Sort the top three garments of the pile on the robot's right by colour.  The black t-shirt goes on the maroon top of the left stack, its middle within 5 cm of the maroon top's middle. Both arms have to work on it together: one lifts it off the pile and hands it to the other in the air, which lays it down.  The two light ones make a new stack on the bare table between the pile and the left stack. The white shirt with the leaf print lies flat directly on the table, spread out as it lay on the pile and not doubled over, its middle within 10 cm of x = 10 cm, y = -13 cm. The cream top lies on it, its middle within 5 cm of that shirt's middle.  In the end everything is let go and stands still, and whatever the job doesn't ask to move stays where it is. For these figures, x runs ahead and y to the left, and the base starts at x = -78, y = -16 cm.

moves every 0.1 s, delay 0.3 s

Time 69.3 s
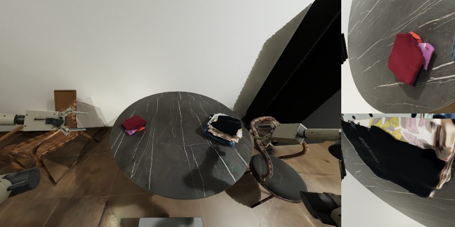C538 R631608348486572568439548437077e652605261 L391582347568553551488577437076e346593273 E500538

B519509500
B518509500
B518508500
B514506500
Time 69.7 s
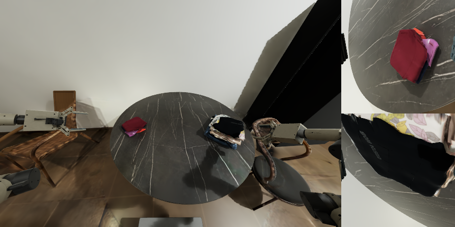C538 R629613349486572568439548437077e650610262 L390588348568553551488577437076e345599274 E500538

B509504500
B505503500
hold
hold
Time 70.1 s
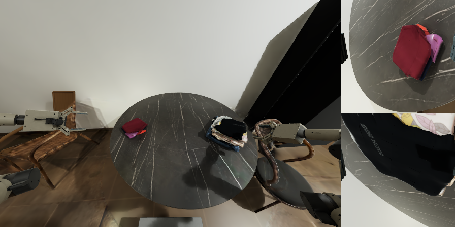C538 R627615349485572568440548436077e649612262 L387589345567553552489577437076e343600269 E500538

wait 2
R491504502499500500500e494501505
R466513506496499498500e479504517
R439517509495498497500e462506529
R425512509498497496500e452506531
